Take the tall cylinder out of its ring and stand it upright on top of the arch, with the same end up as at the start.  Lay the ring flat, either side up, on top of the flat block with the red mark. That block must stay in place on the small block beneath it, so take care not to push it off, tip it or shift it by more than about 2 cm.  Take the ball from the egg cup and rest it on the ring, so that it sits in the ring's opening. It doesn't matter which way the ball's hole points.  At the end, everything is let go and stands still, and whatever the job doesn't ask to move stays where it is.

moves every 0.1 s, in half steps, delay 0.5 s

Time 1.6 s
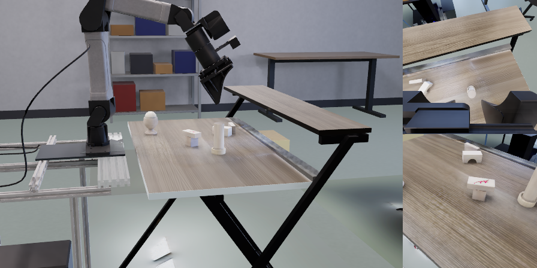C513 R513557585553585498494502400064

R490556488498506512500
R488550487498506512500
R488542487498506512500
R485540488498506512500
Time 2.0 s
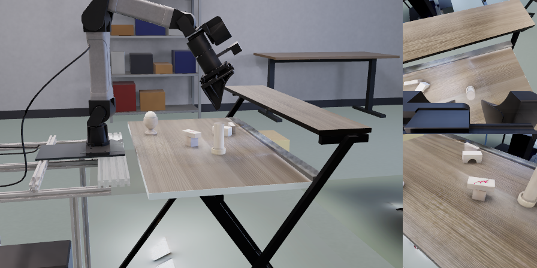C513 R513561585552585498493501400064

R483542487500506513500
R483542487500506513500
R483536489498504512500
R489520494499502508500
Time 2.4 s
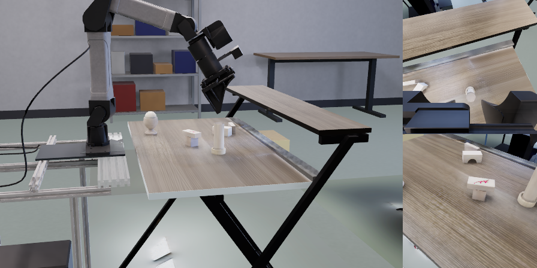C513 R514563584552585497493501400064

R496506499
hold
hold
R502516501
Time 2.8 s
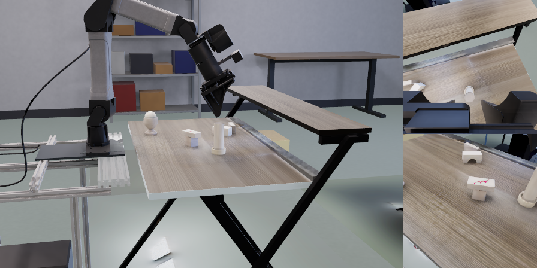C513 R513567583549587496491501400064

R506534500
R506534500
R509536499
R513528499
R518524498500502494500
R515524499
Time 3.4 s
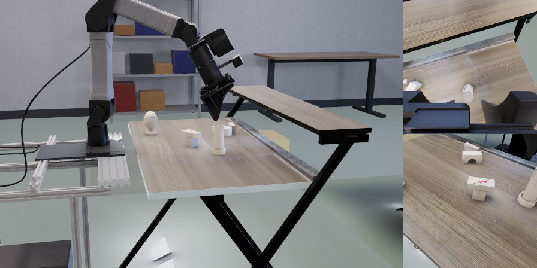C513 R512569583547588496491500400064

R515520499
R513512499
R511512500
R511514500
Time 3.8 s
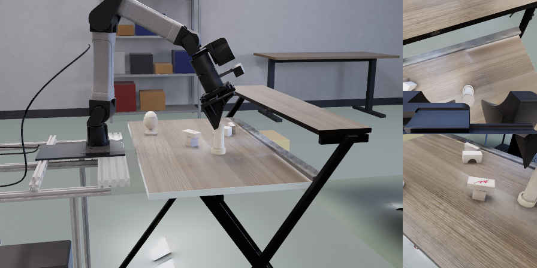C513 R512575583545589496491500400064

R509518499
R506516500
R506510500
R506502500
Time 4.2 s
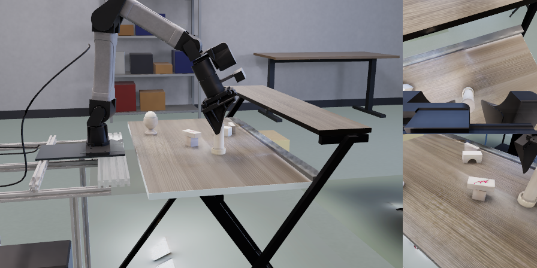C513 R514578583546589496490500401064

R506500500
R504500500
hold
hold
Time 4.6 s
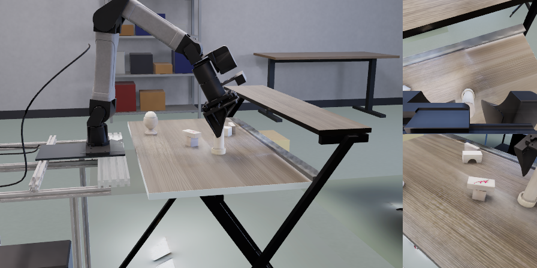C513 R514581583546589496490500401064

hold
hold
hold
hold
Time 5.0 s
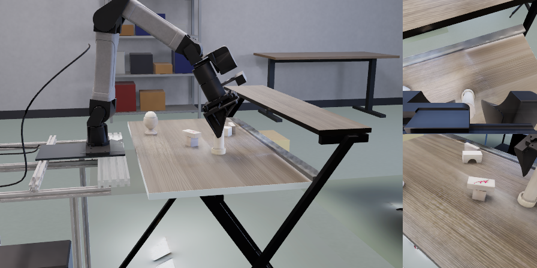C513 R515581583547588496490500401064

R497502501500500500495
R498502499500500500495
R500500500500500500490
R502498501500498500490
R502498501500500500490
R502498501500500500490
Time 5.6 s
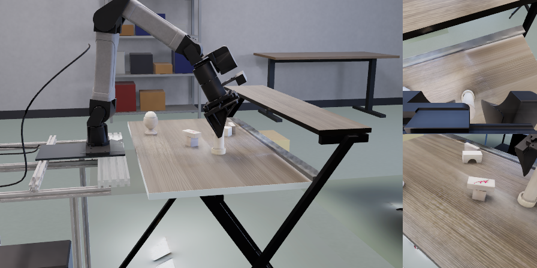C513 R515581583547588496490500401062

R502498501500498500490
R502498501500498500490
R502498501500498500490
R502496501500500500490
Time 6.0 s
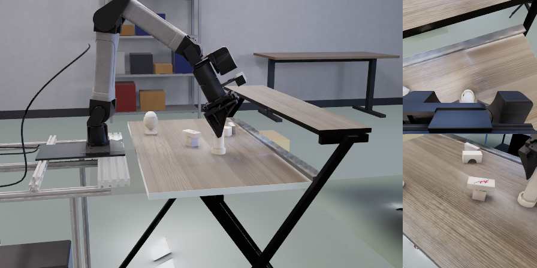C513 R515581583547588496490500401045

R502496501500500500490
R502496501500500500495
R502496501498500499495
R500482500498500499495
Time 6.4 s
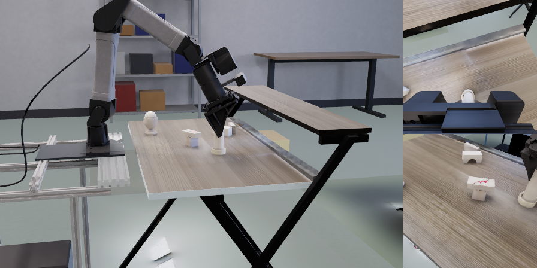C513 R515581583547588496490500401029

R500466500500500500505
R497442501
R496422505
R493420525500494500500
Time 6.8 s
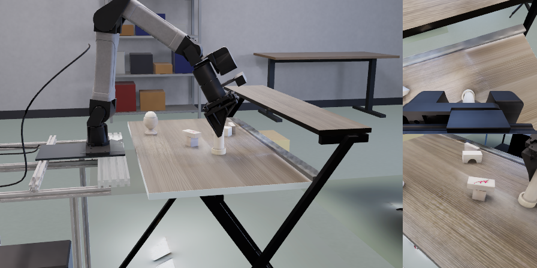C513 R515581583547588496490500401027

R489420547500490500500
R486430572500486500500
R488438591500484500500
R488446591500486500500
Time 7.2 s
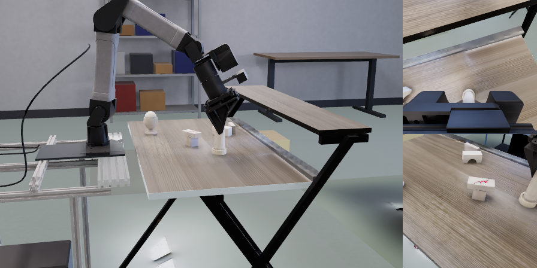C513 R516578582547588496490500401027

R491454588500488500500
R494460585501488498500
R496468586500488500500
R493480559499492502500
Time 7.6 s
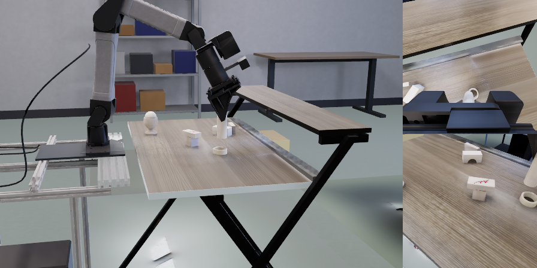C513 R517570589547588498495500400027

R495490560499492504500
R493496566499490504500
R498496580499488504500
R495494566499490502500
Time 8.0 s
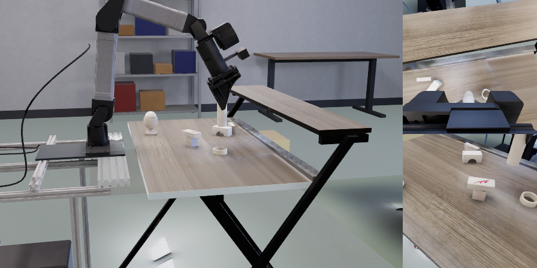C513 R518564604548588503506501400027

R497494565499490502500
R499498566499492502500
R504500576497490501500
R498500563499492502500
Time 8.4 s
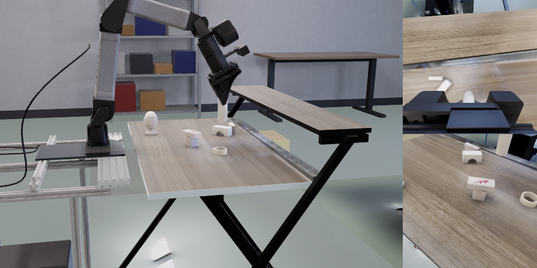C513 R519563614548588506512501401027

R495504554499494502500
R496504541
R499506538498498499500
R498506540
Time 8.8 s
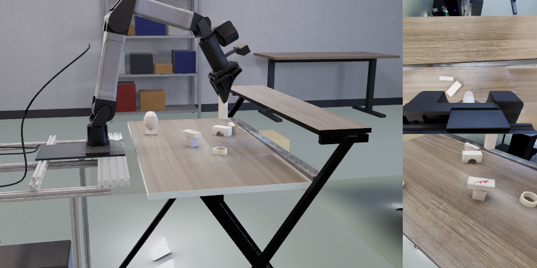C513 R520563626547588510519501402027

R499502538
R502500529
R506502519
R507504515
